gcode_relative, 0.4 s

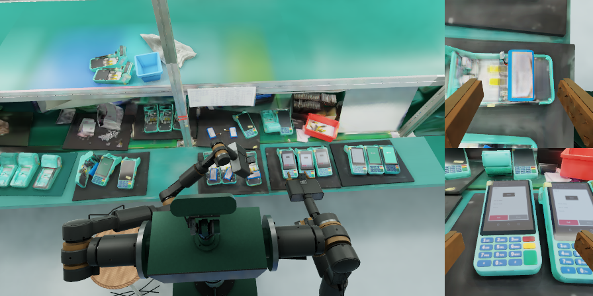R 357 -422 85, 93 1 -36, 1 -100 0, 72. L 386 -195 119, 5 -55 -83, -100 -10 0, 47. Camera -166 -34 1179, 53 -3 -85, -5 -100 0

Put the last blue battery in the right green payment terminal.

T1 G91 G1 X0.0 Y0.0 Z0.0 A0.0 B0.0 C0.0 S71.8
T2 G91 G1 X0.9 Y0.0 Z4.6 A-0.2 B-0.5 C-0.1 S47.1
